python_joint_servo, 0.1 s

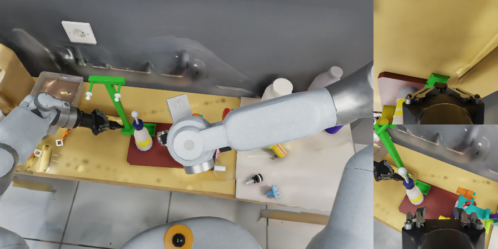R joints -140 -55 100 124 153 0 71, 450 -52 233, 50 5 -87, 10 -100 -1, 60. L joints -15 -66 106 -37 100 19 -60, 615 120 31, 3 -70 -71, 100 5 -1, 0. Camera 84 -4 991, 45 -10 -89, -23 -97 0
right.servo_j([-2.437, -0.962, 1.740, 2.158, 2.669, -0.009, 1.245])
right.gripper.move(0.060)
left.servo_j([-0.269, -1.159, 1.844, -0.645, 1.749, 0.332, -1.044])
left.gripper.move(0.000)

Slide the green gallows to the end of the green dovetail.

right.gripper.move(0.061)
left.servo_j([-0.268, -1.163, 1.843, -0.650, 1.748, 0.331, -1.037])
